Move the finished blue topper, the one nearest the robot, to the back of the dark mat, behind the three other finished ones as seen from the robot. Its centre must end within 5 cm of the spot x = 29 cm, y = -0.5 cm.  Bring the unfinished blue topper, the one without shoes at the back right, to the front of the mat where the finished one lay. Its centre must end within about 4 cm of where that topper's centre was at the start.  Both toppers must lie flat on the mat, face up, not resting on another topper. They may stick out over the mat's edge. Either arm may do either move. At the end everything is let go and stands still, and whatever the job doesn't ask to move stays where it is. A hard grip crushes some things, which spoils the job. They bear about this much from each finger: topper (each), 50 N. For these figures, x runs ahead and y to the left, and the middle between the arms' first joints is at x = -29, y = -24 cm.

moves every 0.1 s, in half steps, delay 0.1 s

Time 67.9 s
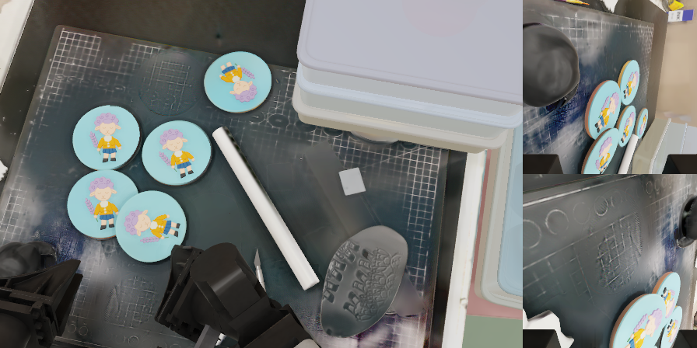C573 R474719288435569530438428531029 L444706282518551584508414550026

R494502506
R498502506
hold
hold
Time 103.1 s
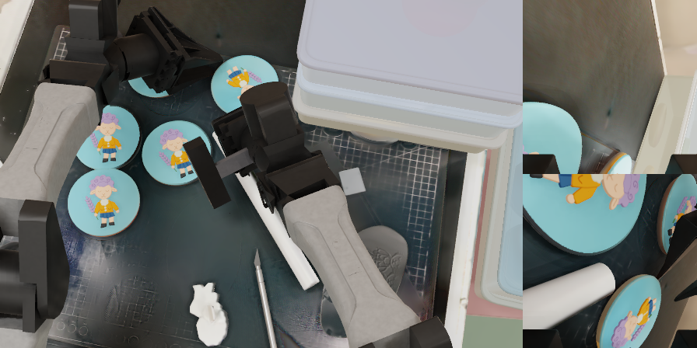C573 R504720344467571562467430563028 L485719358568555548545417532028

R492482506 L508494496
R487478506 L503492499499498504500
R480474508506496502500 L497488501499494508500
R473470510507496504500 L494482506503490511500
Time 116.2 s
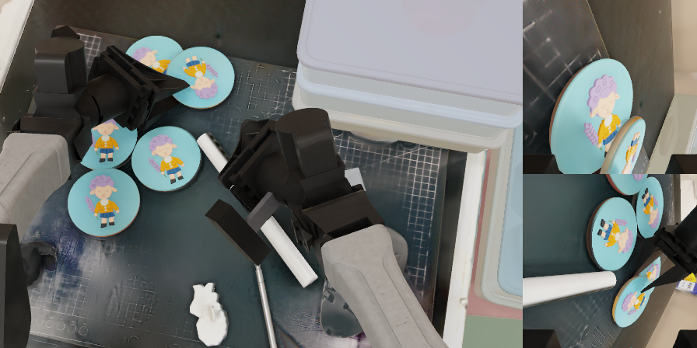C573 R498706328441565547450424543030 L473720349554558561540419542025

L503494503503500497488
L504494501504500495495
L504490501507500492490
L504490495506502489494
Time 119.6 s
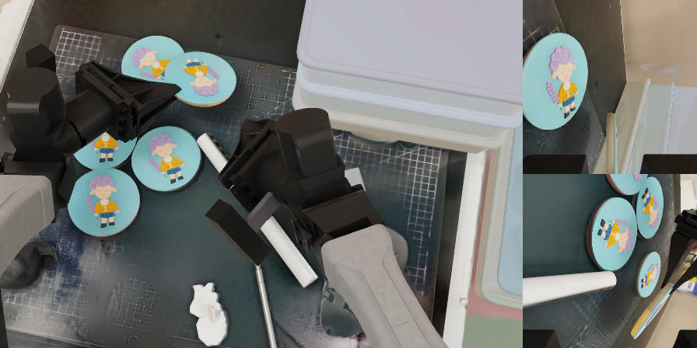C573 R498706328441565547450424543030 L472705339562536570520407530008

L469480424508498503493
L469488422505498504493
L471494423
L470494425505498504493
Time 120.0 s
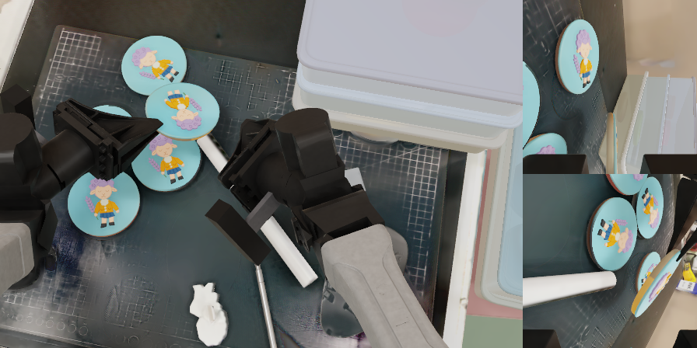C573 R498706328441565547450424543030 L467704326560535572519406530008

L469494422505498504493
L471496423505498504493
L471496423507498504493
L471498423507500504493
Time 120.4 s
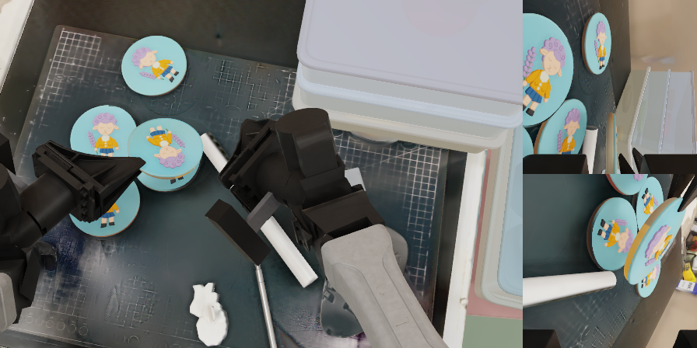C573 R498706328441565547450424543030 L462703313557535574519406529008

L471498423505500504493
L471498423505500504493
L472500421505500504493
L474502422505500504493
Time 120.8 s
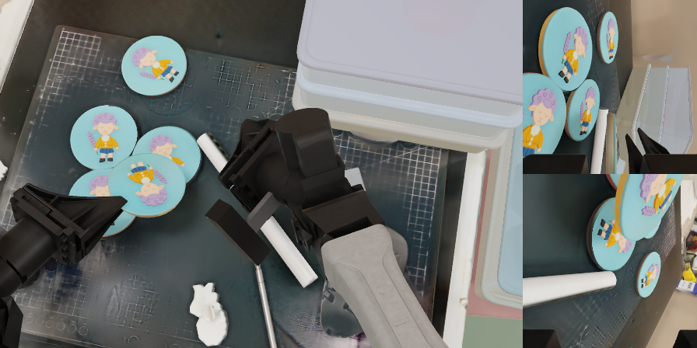C573 R498706328441565547450424543030 L456703300555534576519406528008

L476504420
L477506416503502503493
L477506418503502503493
L481510424503504503493
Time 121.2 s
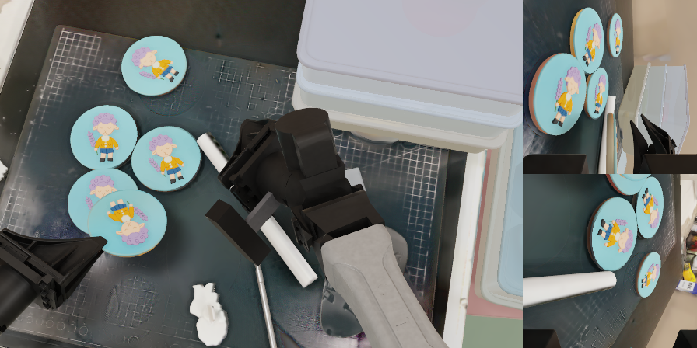C573 R498706328441565547450424543030 L451703286552534578518406528008

L483512431503506503493
L491518446503508503493
L496522461505508504493
L501530473500508506493
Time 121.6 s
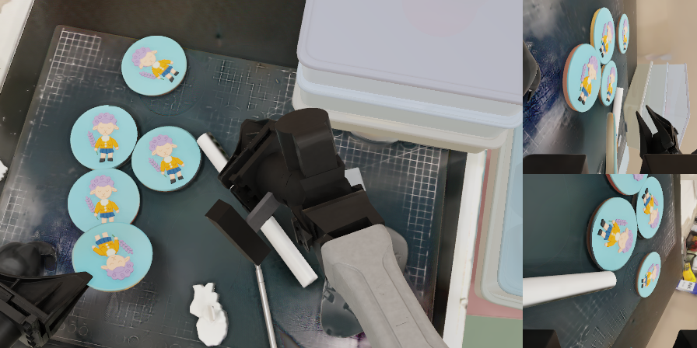C573 R498706328441565547450424543030 L448705278552533579519406528008

L500538481495508509493
L499540489495506509493
L501544492494504506493
L499538496496502505493
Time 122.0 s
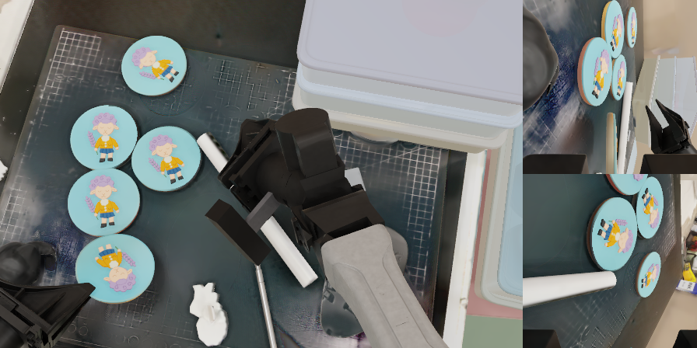C573 R498706328441565547450424543030 L448709276553536577523407528008

L500534494495502503493
L502530494493500502514
L501526496491500503510
L501526498486498504521
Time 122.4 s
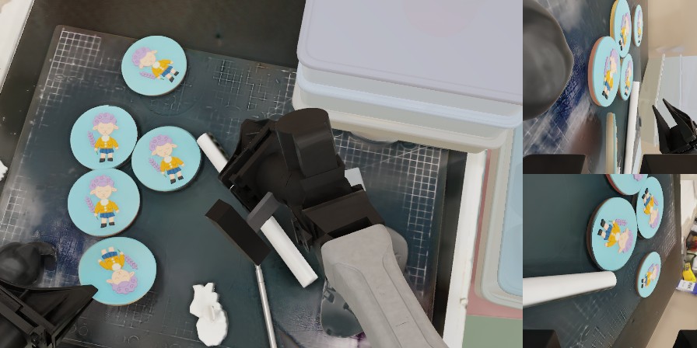C573 R498706328441565547450424543030 L448712276553537576523407528023

L500530500481496506507
L497530503478496508506
L495524509481498513500
L486516510487498515500
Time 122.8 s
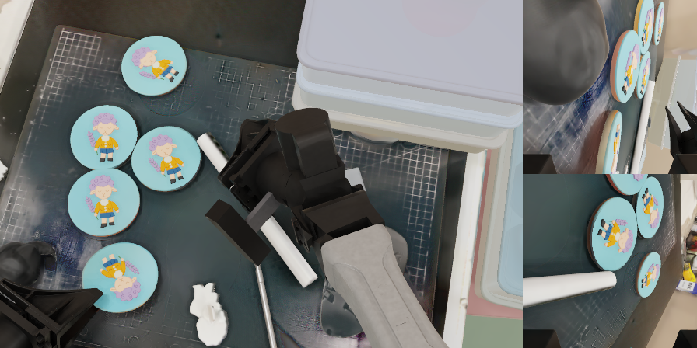C573 R498706328441565547450424543030 L449717273552546572522411541029

L482512509492500516500
L484506509497500514500
L480500508502500513500
L479496506503500511500
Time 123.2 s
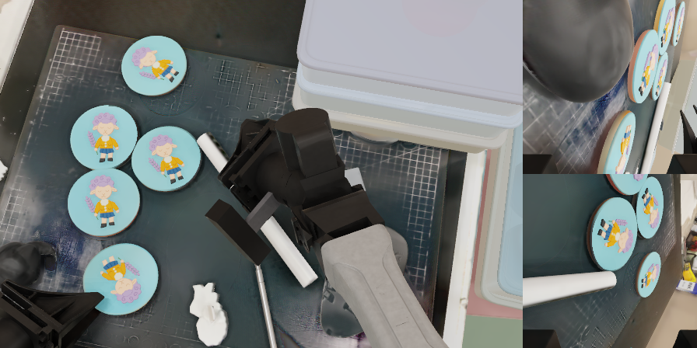C573 R498706328441565547450424543030 L449719272551552569525415546029

L478494503503502511500
L476494502503500509500
L481494506505502510500
L487492508504502508500
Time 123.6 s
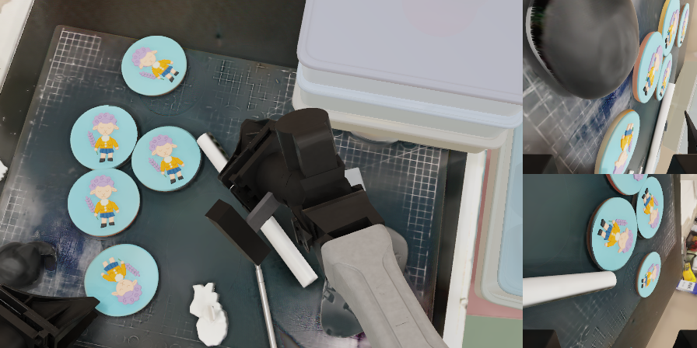C573 R498706328441565547450424543030 L447719271549554569526416547029

L490492511504502506500
L490492511504502506500
L490492511504502506500
L490492511504502506500
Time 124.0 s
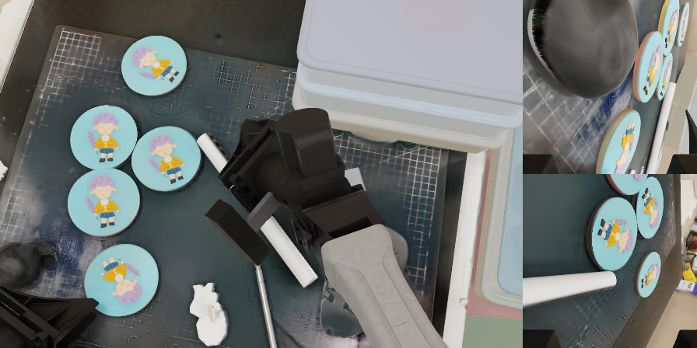C573 R498706328441565547450424543030 L447719271549554569528416546029

L490494509
L494498504
hold
hold
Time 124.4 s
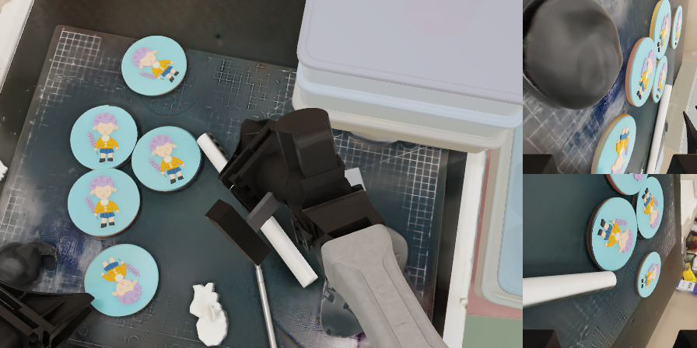C573 R498706328441565547450424543030 L445718272549553569530415544029

hold
L492494491
L485486482
L482458484501500503500
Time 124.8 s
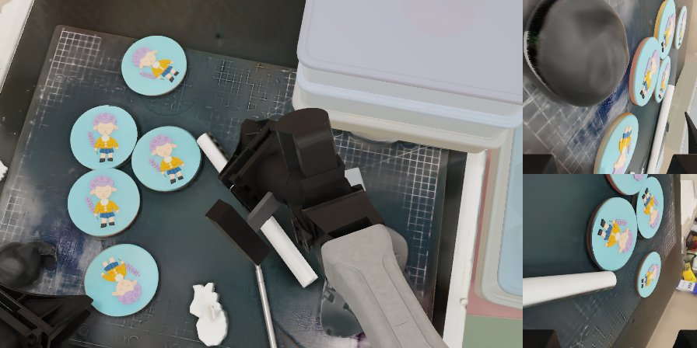C573 R498706328441565547450424543030 L444718270548556567527417549029

L484430490506504506500
L484418503509508510516
L484420509509508510516
L484428509506508508522
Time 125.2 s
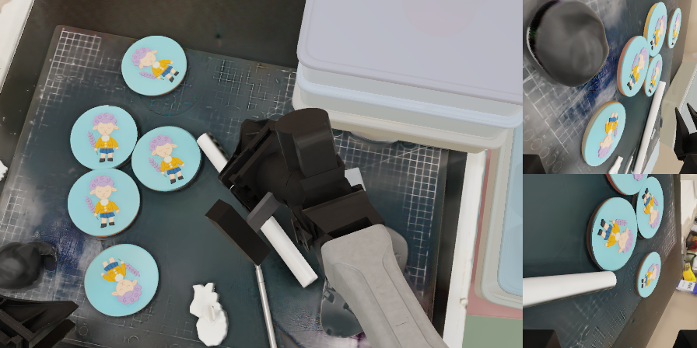C573 R498706328441565547450424543030 L442706268549557566528418550047

L487432506504508508512
L485432508504508508522
L485432508504508508513
L489456507504506508508
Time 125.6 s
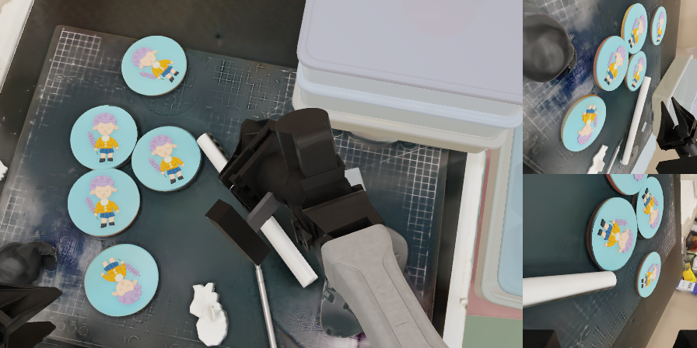C573 R498706328441565547450424543030 L440694269550559563531420551076

L494480506504504506500
hold
L501504498
hold
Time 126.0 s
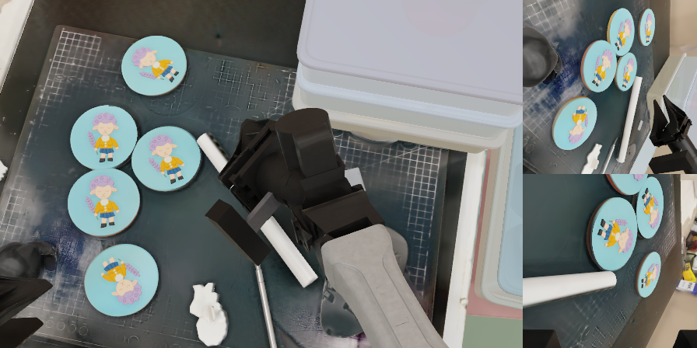C573 R498706328441565547450424543030 L439691270550559564534419548075

hold
hold
hold
hold
hold
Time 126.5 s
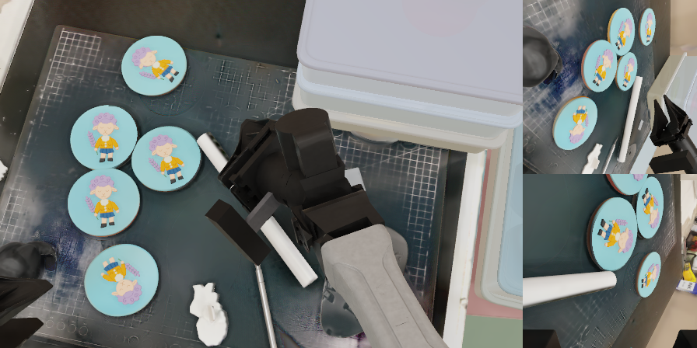C573 R498706328441565547450424543030 L439692270550559563534419548075

hold
hold
hold
hold
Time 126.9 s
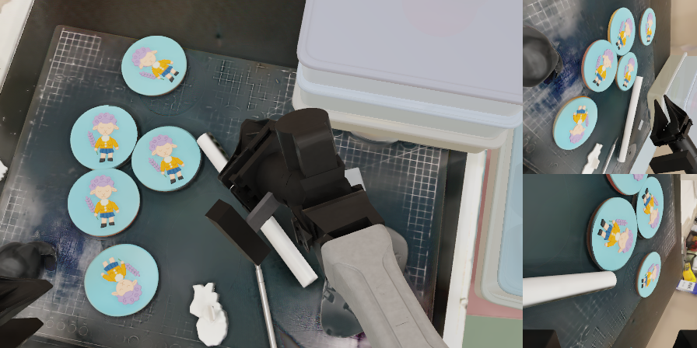C573 R498706328441565547450424543030 L439692270550559563534419548075

hold
hold
hold
hold
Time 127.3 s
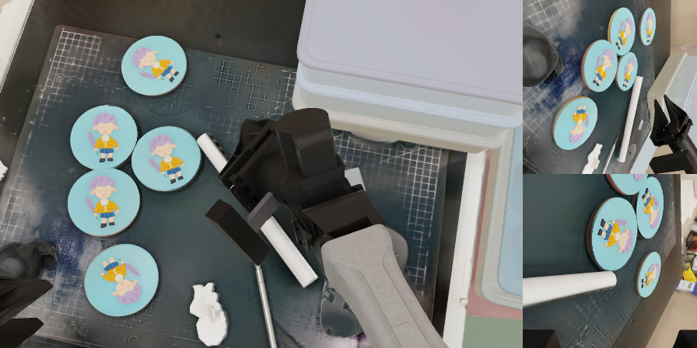C573 R498706328441565547450424543030 L439692270550559563534419548075

hold
hold
hold
hold
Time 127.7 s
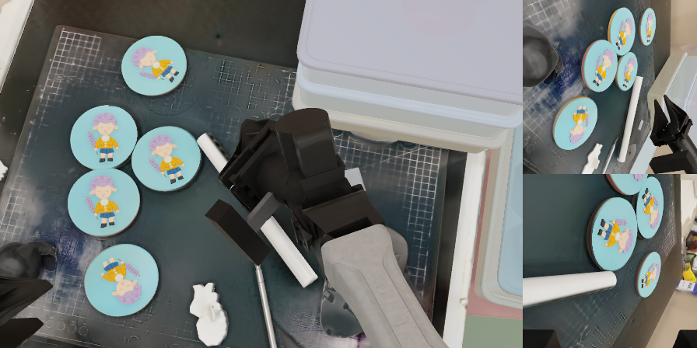C573 R498706328441565547450424543030 L439692270550559563534419548075

done
